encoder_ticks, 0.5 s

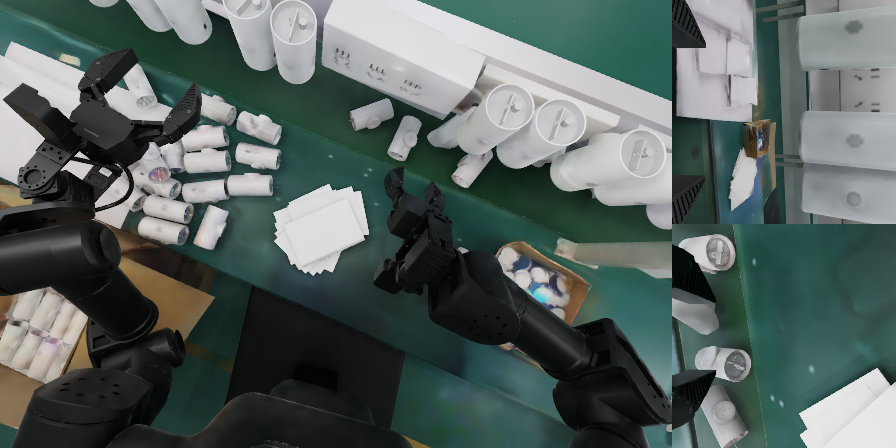R joints -29 -43 54 -129 79 -11 90, 437 -93 85, 65 -3 -76, 20 97 14, 63. L joints 3 13 34 -144 7 62 -43, 485 342 264, 94 -25 -25, -26 -97 -2, 108. Camera 264 29 764, 7 2 -100, 23 -97 0
1717,1562,2664,585,2949,1925,3072,63,2078,2194,2435,413,2132,2756,1560,108

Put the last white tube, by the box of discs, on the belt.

1755,1504,2650,525,2941,1945,3073,64,2078,2194,2435,413,2132,2756,1560,108
